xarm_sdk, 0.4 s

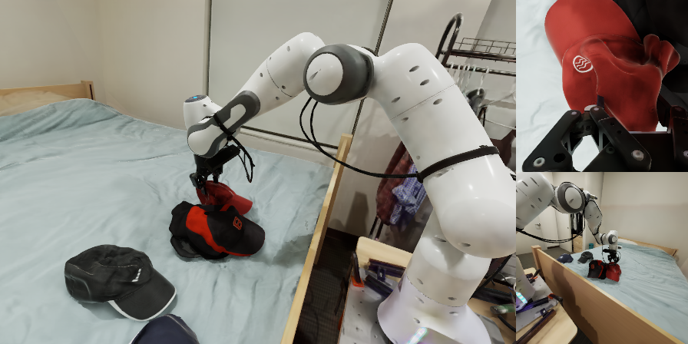R 687 -208 99, -3 -22 -98, 20 95 -22, 58. Camera 200 516 589, 35 -84 -43, -90 -43 10
arm.set_servo_cartesian([686.5, -208.0, 99.4, -167.4, 0.6, 168.2])
arm.set_gripper_position(565)

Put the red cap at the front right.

arm.set_servo_cartesian([683.5, -208.8, 112.2, -167.7, 0.3, 168.2])
arm.set_gripper_position(183)
